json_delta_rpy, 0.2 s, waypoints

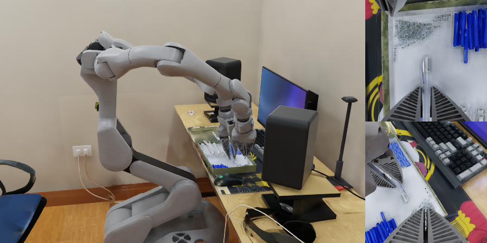R 607 -225 86, 22 42 -88, 89 -46 1, 4. L 576 -102 17, 16 -4 -99, -99 -5 -15, 16. Camera 108 -1759 819, 13 93 -34, 99 -13 0

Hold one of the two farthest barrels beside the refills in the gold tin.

{"right": {"grip": 0.01}, "left": {"position": {"x": -1.3, "y": 0.3, "z": -3.1}, "rotation": {"roll": 0.0, "pitch": 0.0, "yaw": -0.1}, "grip": 0.01}}
